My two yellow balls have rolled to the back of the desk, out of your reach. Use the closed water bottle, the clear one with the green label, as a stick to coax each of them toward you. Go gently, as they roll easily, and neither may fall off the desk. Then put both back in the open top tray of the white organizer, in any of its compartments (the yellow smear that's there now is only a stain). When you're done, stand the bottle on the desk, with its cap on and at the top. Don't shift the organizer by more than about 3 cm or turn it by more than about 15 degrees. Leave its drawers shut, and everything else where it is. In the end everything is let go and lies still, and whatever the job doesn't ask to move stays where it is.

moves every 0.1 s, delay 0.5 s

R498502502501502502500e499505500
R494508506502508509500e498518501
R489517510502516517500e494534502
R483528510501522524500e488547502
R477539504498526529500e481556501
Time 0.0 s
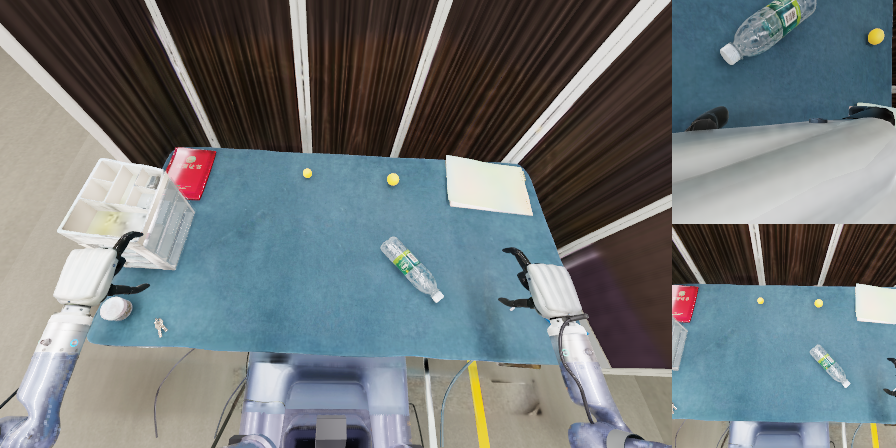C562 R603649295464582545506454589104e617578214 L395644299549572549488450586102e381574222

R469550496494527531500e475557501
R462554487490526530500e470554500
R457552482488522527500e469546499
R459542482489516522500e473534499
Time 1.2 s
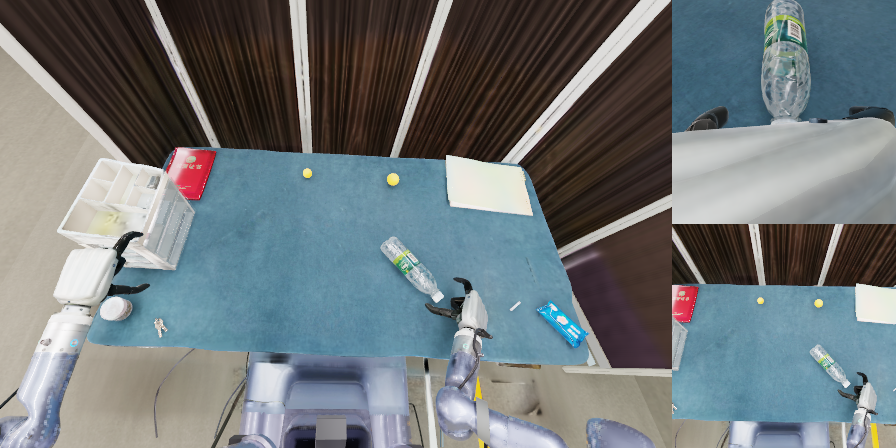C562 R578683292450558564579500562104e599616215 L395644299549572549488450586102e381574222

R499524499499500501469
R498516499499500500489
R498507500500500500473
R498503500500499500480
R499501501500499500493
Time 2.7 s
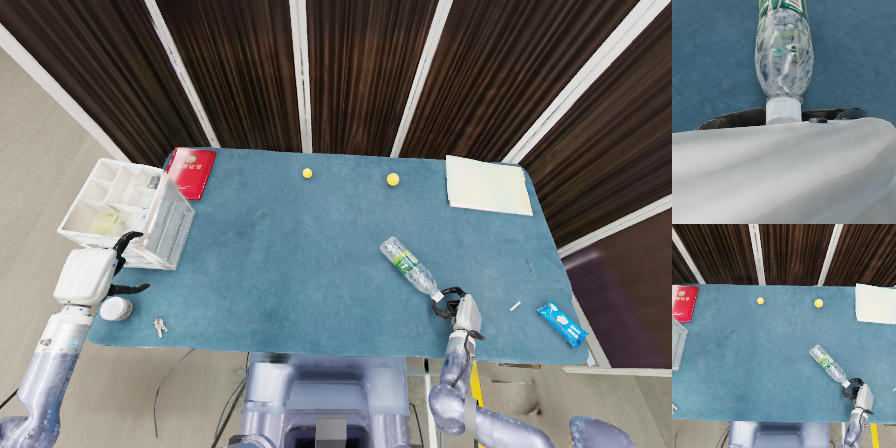C562 R578691291450558564579501562029e596619215 L395644299549572549488450586102e381574222

R498487502508500506473
R501497500502500501473
R502501500500500499476
R501500500500500499476
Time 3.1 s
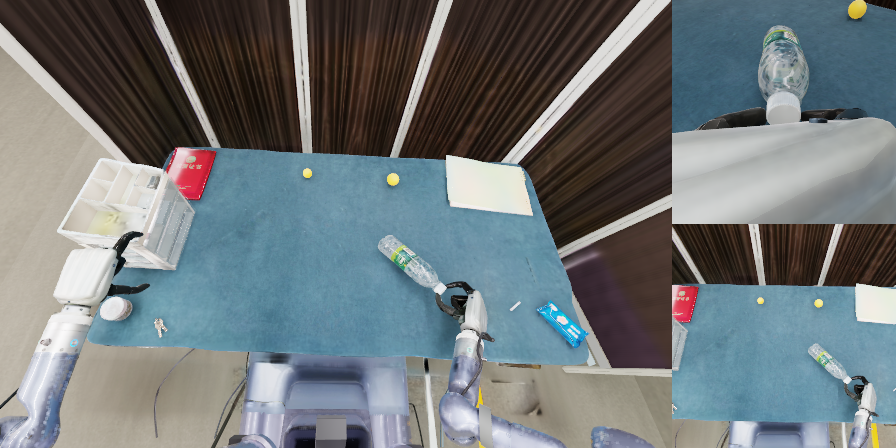C562 R577678293445543571579501561029e600616212 L395644299549572549488450586102e381574222

R501500500500500500476
R501484500
R501469500
R503477501
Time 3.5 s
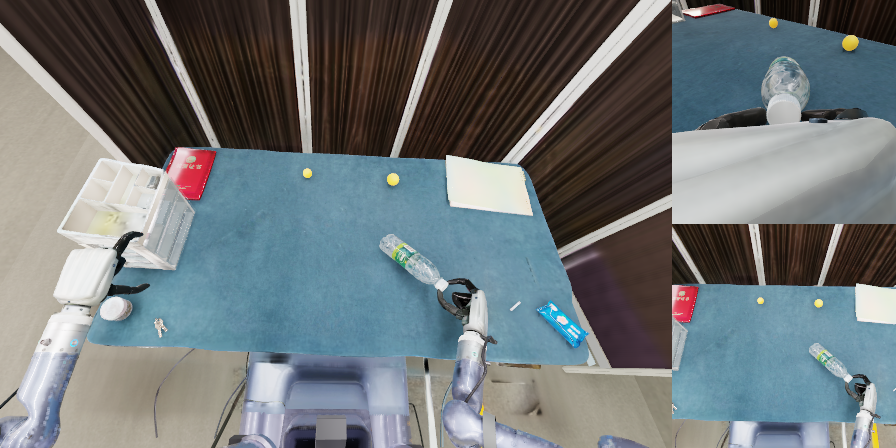C562 R576673294442532575579501561029e601615210 L395644299549572549488450586102e381574222

R503493501
hold
hold
hold
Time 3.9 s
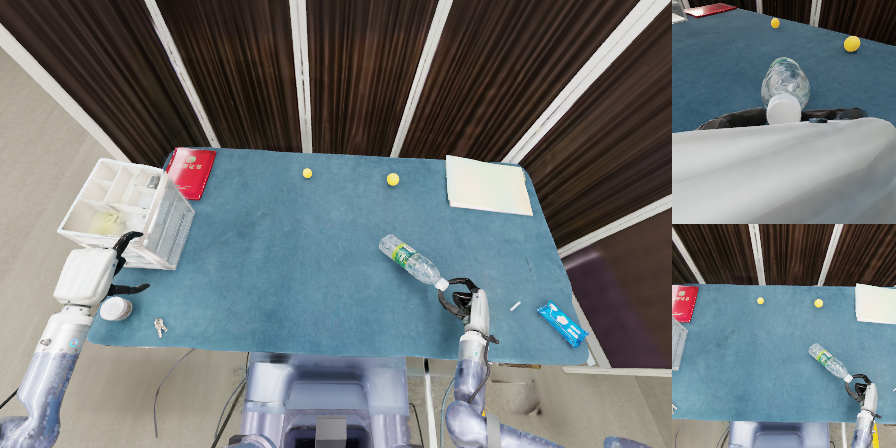C562 R576670294441533574578501562029e602613210 L395644299549572549488450586102e381574222

R502500504500501499490e499501502
R507502513500501497490e498502508
R514504527500502495490e497502516
R522504541500504494490e495502524
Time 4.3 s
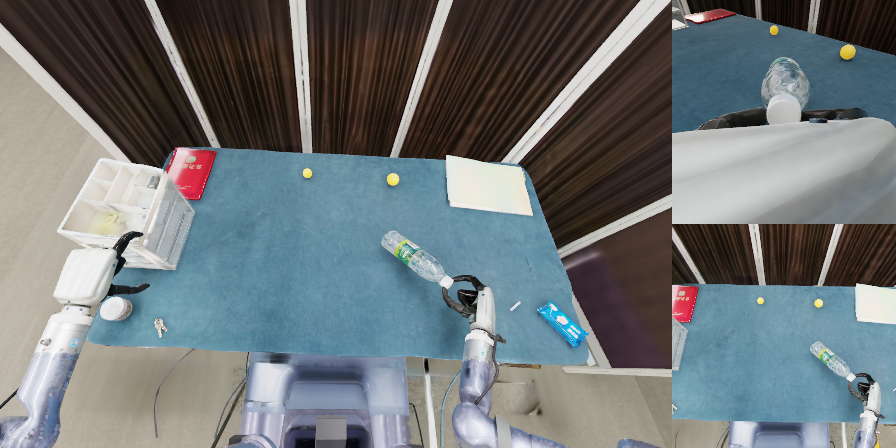C562 R576666294442533574579501562029e604611210 L395644299549572549488450586102e381574222

R527502552500506494490e492503531
R531498560500508496490e489502536
R531494565500511499490e485501539
R528491566500513504490e481500542
R521490563500513509490e478498542
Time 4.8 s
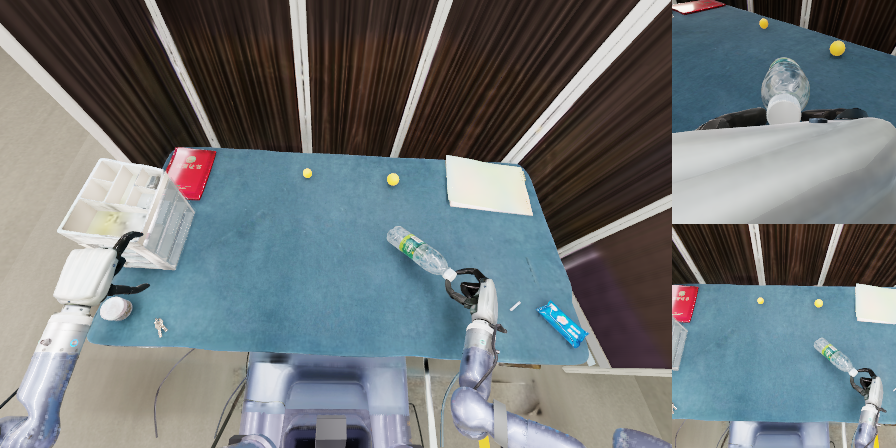C562 R581668302446537576580497559029e603612214 L395644299549572549488450586102e381574222

R513491558500513514490e476496540
R503494552499513519490e473495538
R490498545499511522490e471494535
R479501538500509524490e471493530
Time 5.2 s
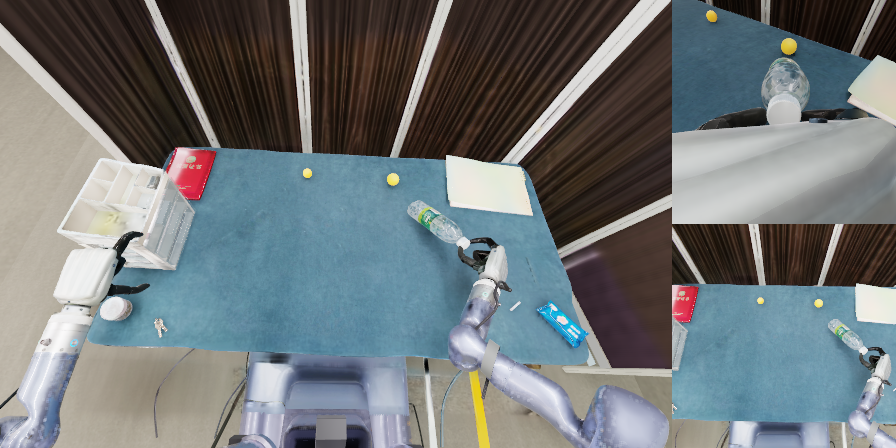C562 R595667325458540582588493548029e598612228 L395644299549572549488450586102e381574222

R471504530499507525490e472493525
R468505524499506523490e474494521
R469505518500504520490e478494516
R472505512500502515490e483496511
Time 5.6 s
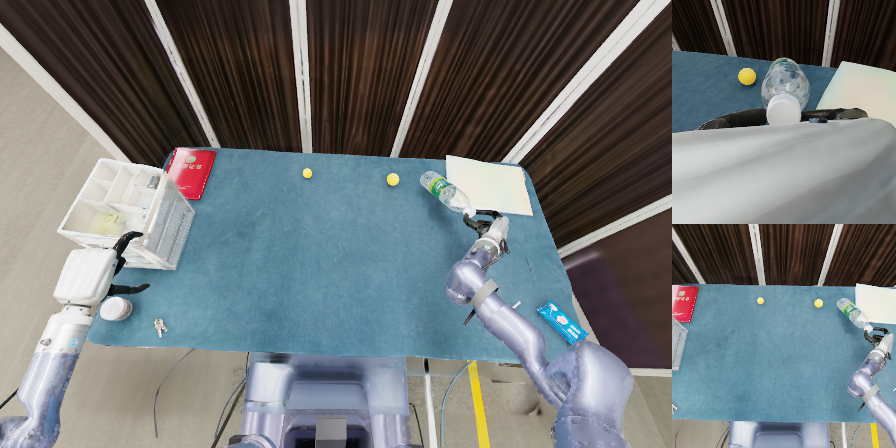C562 R602664345467535588594509532029e590611243 L395644299549572549488450586102e381574222

R483503507499502509490e489497507
R492502503499501504490e494498504
R498500501
hold
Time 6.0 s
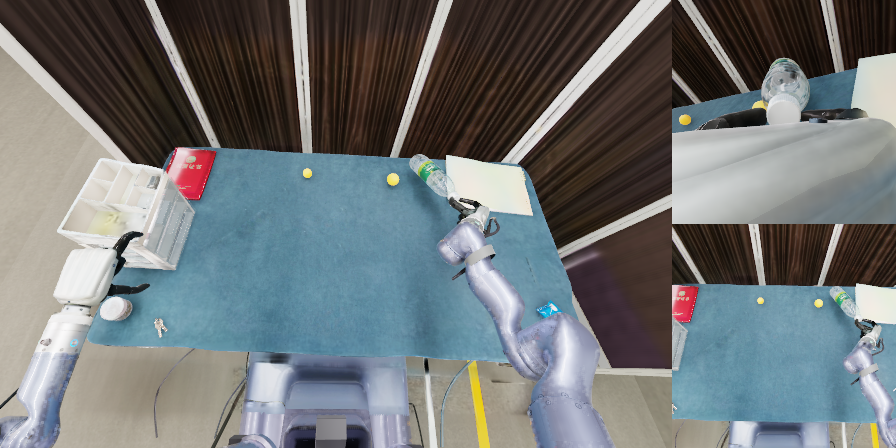C562 R593666358468524591589540521029e579608254 L395644299549572549488450586102e381574222

hold
hold
R500514500
R500527501501499500490
